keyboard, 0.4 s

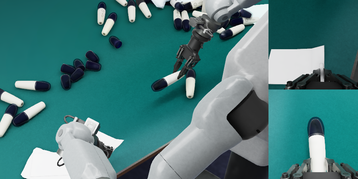R 161 1168 1185, -44 86 -26, -50 0 86, 29. L -81 1217 871, 30 81 50, 86 0 -52, 9. Camera 1262, 0 73 69, 100 0 0

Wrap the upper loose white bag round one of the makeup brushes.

R> a28 f4 s7 k1 q8 x29 L> d40 w37 q1 x9
